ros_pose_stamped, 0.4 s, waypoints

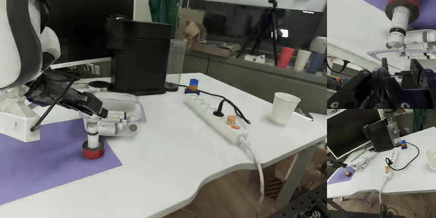R 504 175 105, 25 -74 -62, 85 47 -22, 40. Camera 54 282 335, 76 -50 -42, -50 -86 12
pose: {position: {x: 0.5038, y: 0.1753, z: 0.1046}, orientation: {x: 0.417, y: 0.798, z: -0.300, w: 0.315}}
gripper: {position: 0.0405}

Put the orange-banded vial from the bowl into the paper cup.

pose: {position: {x: 0.5395, y: 0.1037, z: 0.1086}, orientation: {x: 0.228, y: 0.934, z: -0.208, w: 0.178}}
gripper: {position: 0.0413}
